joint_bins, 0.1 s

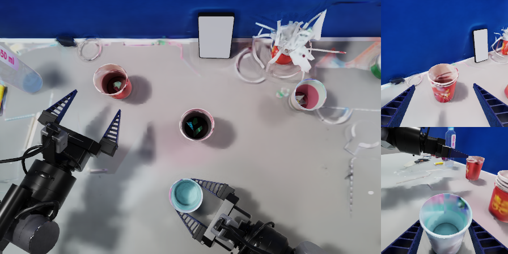R joints 4 -39 52 -102 10 -13 -70, 233 22 61, 52 83 -21, 85 -53 -1, 70. L joints 3 48 -29 -101 63 -12 116, 430 214 116, 89 -41 -21, -41 -91 0, 103. Camera 299 5 857, 11 1 -99, 0 -100 -1

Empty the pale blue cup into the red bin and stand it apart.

129 128 128 127 128 129 128 168 128 128 128 128 128 128 128 255
